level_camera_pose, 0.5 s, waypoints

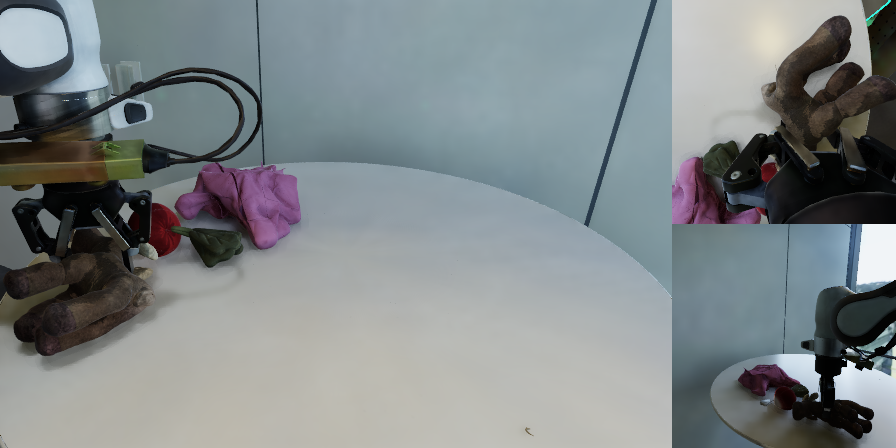R -280 305 482, 0 100 -2, -96 0 -28, 61. Camera 352, 1 44 90, 100 -3 0
R430576370500600498404500472061

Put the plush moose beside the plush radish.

R429578372500600500404500473022
